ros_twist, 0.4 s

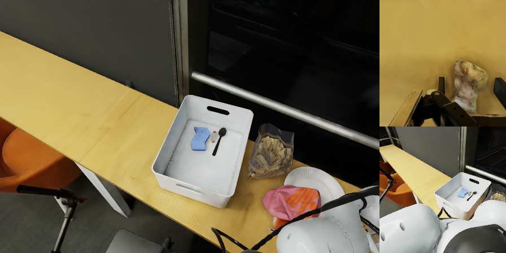R 626 -510 8, 10 -9 -99, 60 80 -1, 67. Camera 231 -3 918, 53 24 -81, 41 -91 -1

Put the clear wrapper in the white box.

twist: {linear: {x: 0.000, y: 0.000, z: 0.000}, angular: {x: 0.00, y: 0.00, z: 0.00}}
gripper: {position: 0.066}
